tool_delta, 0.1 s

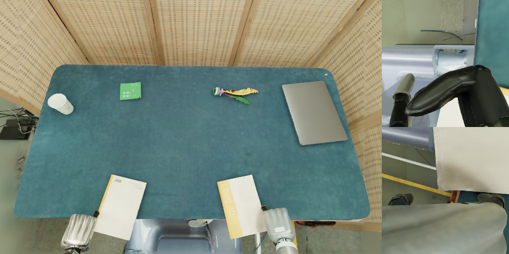R 305 832 -64, 4 98 -21, -16 21 96, 99, tips -15 69 134, -26 160 142, -33 74 91, -46 79 77, -59 77 63. L -356 829 -82, -1 98 -20, 3 20 98, 96, tips 8 79 128, 13 165 132, 34 86 85, 42 90 61, 55 91 48. Camera 854, 1 93 36, 100 -1 0

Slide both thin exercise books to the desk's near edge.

R515492502500501500500 L498498501501499500500
